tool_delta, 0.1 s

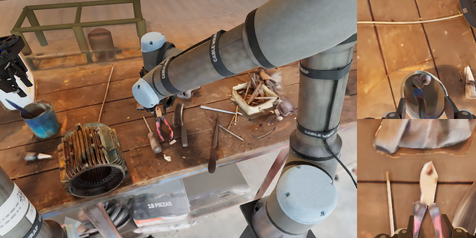R -73 658 632, 1 100 0, 94 -1 34, 38. L -520 509 600, 21 98 1, 5 0 -100, 52. Camera 715, 0 74 67, 100 0 0

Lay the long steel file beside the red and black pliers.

R500500497500500500500 L500500500500500500501
